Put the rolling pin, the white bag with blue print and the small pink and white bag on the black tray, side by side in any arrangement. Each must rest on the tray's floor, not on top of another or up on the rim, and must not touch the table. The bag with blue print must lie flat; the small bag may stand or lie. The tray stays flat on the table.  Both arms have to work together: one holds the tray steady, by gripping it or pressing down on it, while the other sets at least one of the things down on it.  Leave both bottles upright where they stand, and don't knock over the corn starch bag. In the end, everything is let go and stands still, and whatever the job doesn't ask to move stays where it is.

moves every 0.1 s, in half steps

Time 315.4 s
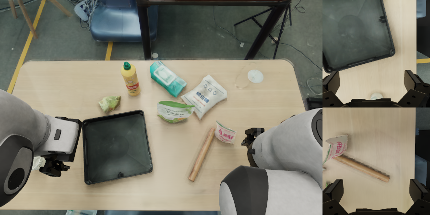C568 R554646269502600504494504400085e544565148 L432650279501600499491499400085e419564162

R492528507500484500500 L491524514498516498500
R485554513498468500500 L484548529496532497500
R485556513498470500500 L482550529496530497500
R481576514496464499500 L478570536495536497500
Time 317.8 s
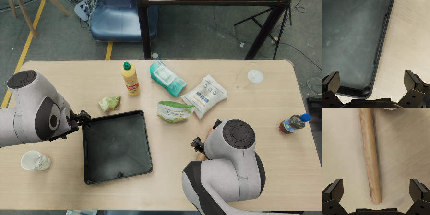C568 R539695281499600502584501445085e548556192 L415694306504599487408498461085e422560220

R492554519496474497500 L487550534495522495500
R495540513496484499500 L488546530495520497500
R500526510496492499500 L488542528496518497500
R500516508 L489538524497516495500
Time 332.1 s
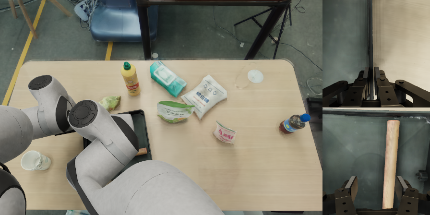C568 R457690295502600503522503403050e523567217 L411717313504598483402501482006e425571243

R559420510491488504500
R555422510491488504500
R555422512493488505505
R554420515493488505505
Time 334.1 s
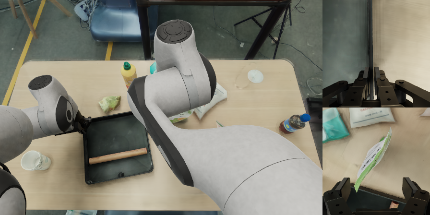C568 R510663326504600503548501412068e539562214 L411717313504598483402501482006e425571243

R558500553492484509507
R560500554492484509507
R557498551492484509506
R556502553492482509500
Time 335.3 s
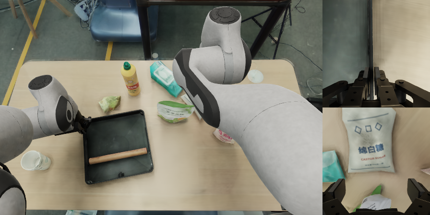C568 R539675344505600501561497420080e542571231 L411717313504598483402500482006e425571243

R524574540498496512500
R524574540499496512500
R525568538500496510500
R514548532500496510500
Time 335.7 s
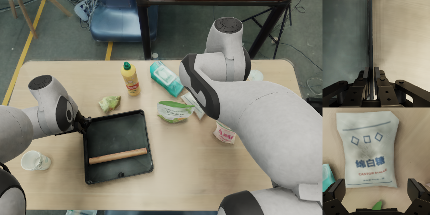C568 R545688349505600500561497421080e544577239 L411717313504598483402500482006e425571243

R508540530500496510505
R504532528500496510505
R504528528500496510505
R505526526500496510500
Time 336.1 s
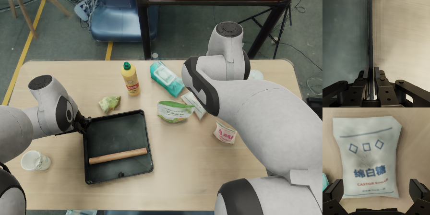C568 R548694351505600500561497421085e544580242 L411717313504598483402500482006e425571243

R503522523500496510500
R500518520500496510500
R498516520499496512500
R498514520499496512500
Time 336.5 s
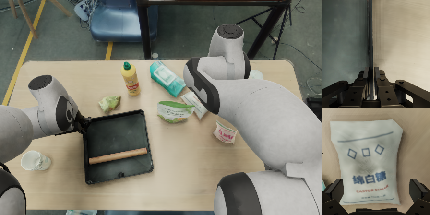C568 R550697352505600500561497421085e545582244 L411717313504598483402500482006e425571243

R498514520500496510500
R498514518500496510500
R494508517500496510500
R491504514500496510500
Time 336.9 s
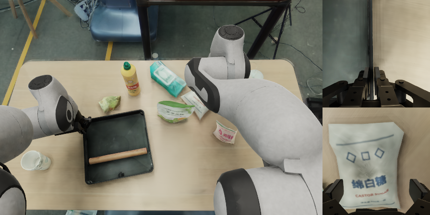C568 R551699353505600499561497421085e545584246 L411717313504598483402500482006e425571243

R491500514500498510500
R489498512500498510500
R489498512500498510500
R490498510500498510500
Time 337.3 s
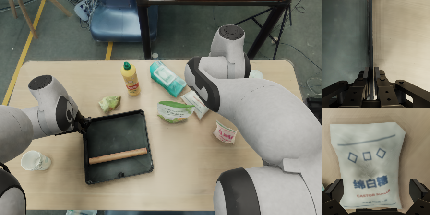C568 R550699354503600500561498421085e545584246 L411717313504598483402500482006e425571243

R492498509500496508500
R495500505499498506500
R496500501
R494500499
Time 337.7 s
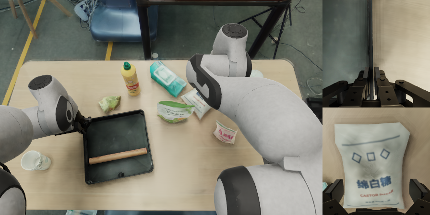C568 R550699355501600500562500421085e546585247 L411717313504598483402500482006e425571243

R495500497
R496498497
hold
hold
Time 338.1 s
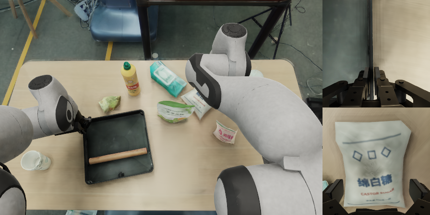C568 R549699355500600499562499422085e546586247 L411717313504598483402500482006e425571243

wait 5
R499524506
R498548512
R497568514
R496582518
R498588520504502501500
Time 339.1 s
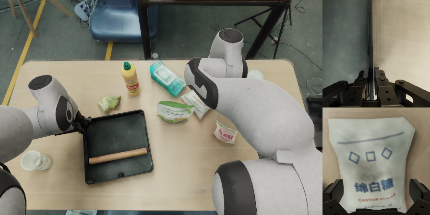C568 R549707354500600498562498422085e546589250 L411717313504598483402500482006e425571243

R498588520
R498578518
R499566516
R499550516
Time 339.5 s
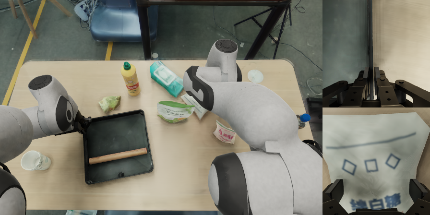C568 R549718355500600498562498421085e546595254 L411717313504598483402500482006e425571243

R499536514
R499526514
R499522512
R501518506
R500516500
R500508500
R500500500
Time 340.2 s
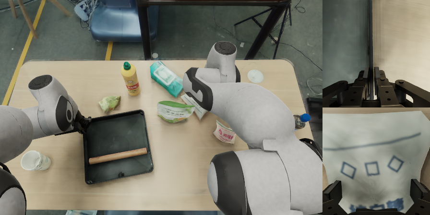C568 R549720355500600498562499421085e546596255 L411717313504598483402500482006e425571243

R500500500504502499460
R500500500504502499460
R500500500504502499460
R501508496502502498460
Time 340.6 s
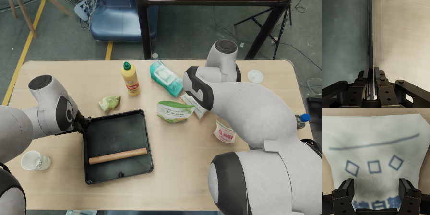C568 R549719356499600499562500421055e546596254 L411717313504598483402500482006e425571243

R502514490500502498460
R502518488500502498460
R502518488500502498466
R502518488500502498473
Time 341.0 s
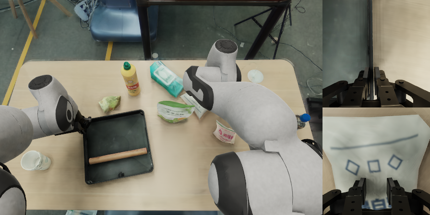C568 R549718357499600500562500421025e546595254 L411717313504598483402500482006e425571243

R502518488500502498475
R501518488500502498476
R501518488500502498476
R501518488
R501518488
R501516488
R501516488
R501486488
R501454488
R501408488
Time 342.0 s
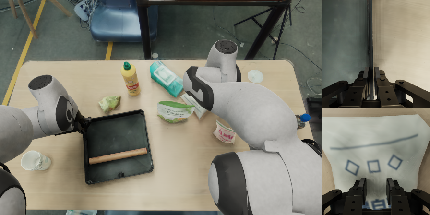C568 R549718357499600500562500421024e546594254 L411717313504598483402500482006e425571243

R501362488
R502320492
R502344492
R504338491
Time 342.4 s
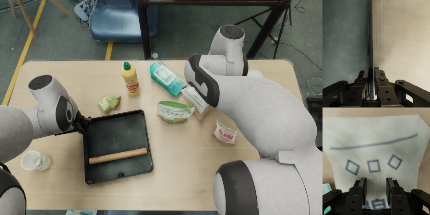C568 R548700357498600499562501421024e546587249 L411717313504598483402500482006e425571243

R506340489
R506332489
R508320491
R509356496501502494490
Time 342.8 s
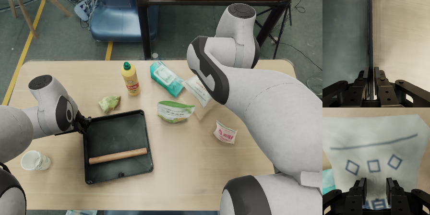C568 R547681355497600499562501421024e546580242 L411717313504598483402500482006e425571243

R513354499501502494490
R509352498501504494490
R503336496502504492490
R479358485504508493490
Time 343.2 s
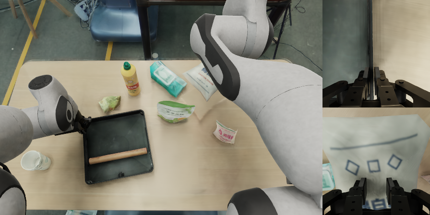C568 R547663355496600498561501421025e546576238 L411717313504598483402500482006e425571243

R452386474504512493490
R436420464502514492490
R424448455500516490490
R421466449500516490490
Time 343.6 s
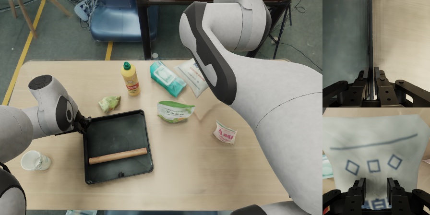C568 R536654352496600498556501417026e544573234 L411717313504598483402500482006e425571243

R424472445502516490490
R426470444504516491490
R428468444506516491490
R432466447506516491490
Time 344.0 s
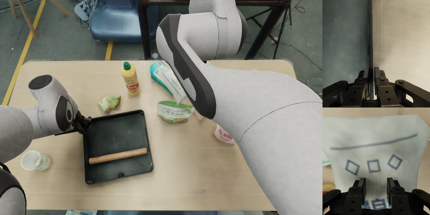C568 R522655345497600496550499413026e541570230 L411717313504598483402500482006e425571243

R430466446508518491490
R429466448508518493490
R431468451508516493490
R431468451508516493490
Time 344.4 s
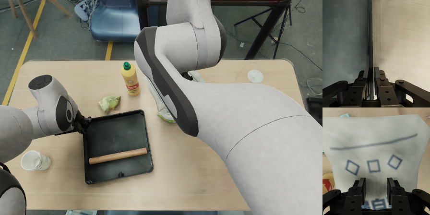C568 R509654338497600496543498410026e538568226 L411717313504598483402500482006e425571243

R430468453508516491490
R430470455508518491490
R428470454510518492490
R428470454509518494490
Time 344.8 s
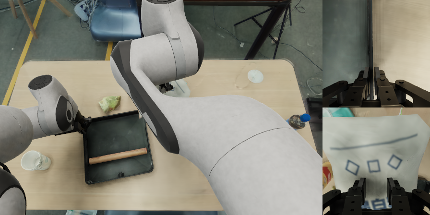C568 R495654331497600496535497406026e535567223 L411717313504598483402500482006e425571243

R430470455509516494490
R432468455509516494490
R431468457509516494490
R431468457509516494490
